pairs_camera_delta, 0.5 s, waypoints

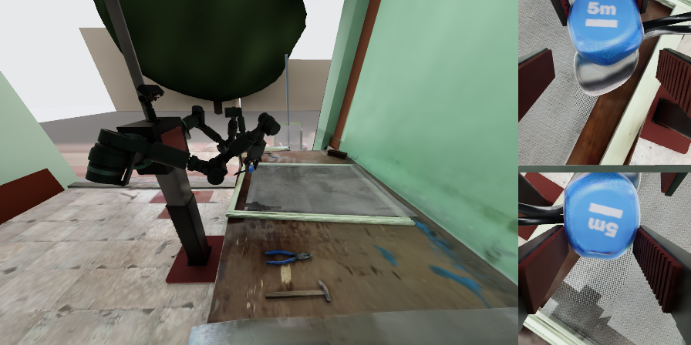R -53 -23 948, -21 64 74, 85 -26 47, 51. L -75 -49 988, 15 99 8, -92 17 -34, 76. Camera 674, 0 -87 -50

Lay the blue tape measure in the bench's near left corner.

R: position x=+0 y=-1 z=+0 grip=-14 | L: position x=+0 y=+0 z=+0 rotation rx=+0.0 ry=+0.4 rz=+0.2 grip=-40
